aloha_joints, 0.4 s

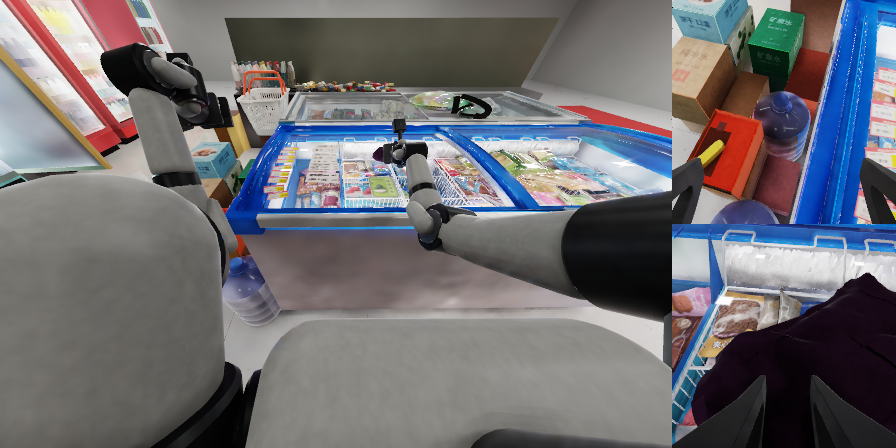R joints -37 -16 19 -62 -19 32 -15, 810 -157 30, 91 10 -40, 12 -99 1, 25. L joints -34 18 28 -110 37 89 19, 621 400 201, 81 25 -54, 29 -96 0, 89. Torso joints 453. Base. Camera 65 61 369, 70 0 -71, -1 -100 0
[-0.596, 0.322, 0.486, -1.923, 0.650, 1.551, 0.333, 0.99, -0.649, -0.283, 0.328, -1.087, -0.336, 0.556, -0.261, 0.28, 0.453, 0.000, 0.000, 0.000]

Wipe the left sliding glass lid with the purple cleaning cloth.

[-0.596, 0.322, 0.486, -1.923, 0.650, 1.551, 0.333, 0.99, -0.652, -0.283, 0.328, -1.082, -0.336, 0.554, -0.261, 0.29, 0.453, 0.019, 0.000, 0.000]
